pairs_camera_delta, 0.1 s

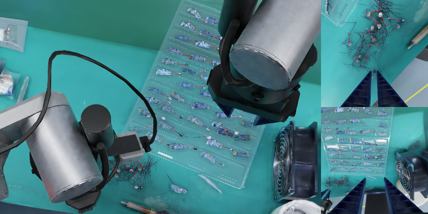R 127 14 775, 1 29 96, 95 29 -9, 40. L -136 128 869, 0 29 96, 34 90 -27, 13. Camera 881, 0 -29 -96

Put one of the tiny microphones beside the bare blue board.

R: position x=+0 y=+0 z=+0 grip=+1 | L: position x=+0 y=+1 z=+2 rotation rx=+0.0 ry=+0.1 rz=+0.4 grip=-13
